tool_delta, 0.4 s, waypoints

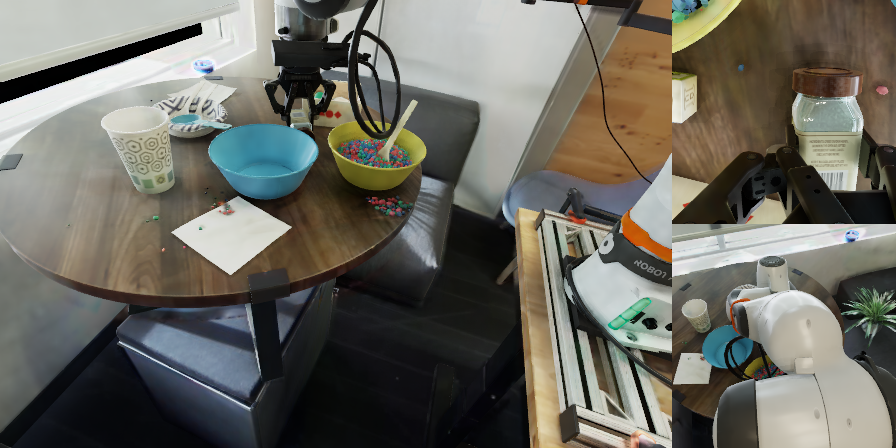R -47 327 677, 2 100 -4, -97 0 -26, 42. Camera 359, 6 65 76, 100 -9 0

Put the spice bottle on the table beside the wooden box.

R501498503499498500517
